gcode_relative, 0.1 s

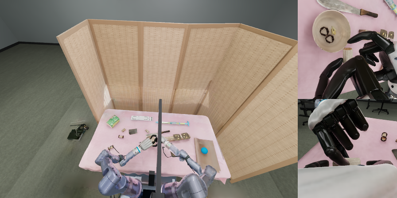R 382 12 131, -33 88 -34, 94 35 1, 68, tips -13 83 128, -23 139 139, -28 80 91, -40 81 72, -56 80 65. L 378 21 128, 22 -54 -81, 29 -76 58, 20, tips 28 95 108, 52 117 129, 42 81 77, 52 80 59, 66 80 48. Camera -103 27 1233, 69 4 -72, 8 -100 2

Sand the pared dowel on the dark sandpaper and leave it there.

T1 G91 G1 X0.3 Y-0.8 Z-0.1 A0.0 B0.0 C0.0 S51.7
T1 M100 (thumb) 0.5 1.7 -1.7
T1 M100 (index) -0.2 -2.4 -0.1
T2 G91 G1 X0.0 Y0.0 Z0.0 A0.0 B0.0 C0.0 S0.0
